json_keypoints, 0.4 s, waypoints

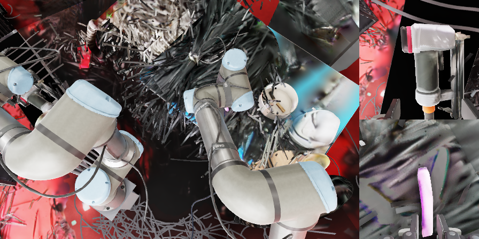R 581 97 550, 0 0 -100, -78 63 0, 26. L 138 711 640, 0 0 -100, 100 -5 0, 75. Camera 78 -17 1697, 26 17 -95, 54 -84 0
{"right": {"points": [580.9, 96.2, 670.2, 598.6, 82.0, 550.1, 562.6, 111.2, 550.3]}, "left": {"points": [138.3, 710.5, 760.1, 185.5, 708.5, 639.9, 90.1, 713.4, 640.4]}}

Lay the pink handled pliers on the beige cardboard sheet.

{"right": {"points": [581.3, 96.6, 652.5, 598.7, 82.1, 532.4, 562.5, 111.5, 532.7]}, "left": {"points": [138.3, 710.5, 760.1, 185.3, 708.5, 639.9, 90.3, 713.3, 640.3]}}
